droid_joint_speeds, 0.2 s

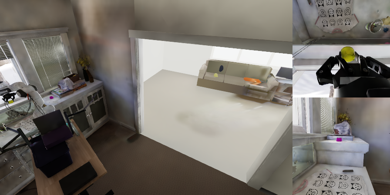R joints 17 18 12 -89 -8 118 16, 631 318 344, 20 5 -98, -27 96 0, 55. Camera -2008 -5 1477, 63 -58 -52, -68 -73 0

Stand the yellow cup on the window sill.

[0.03, 0.11, -0.01, -0.03, -0.03, 0.14, 0.05, 0.83]
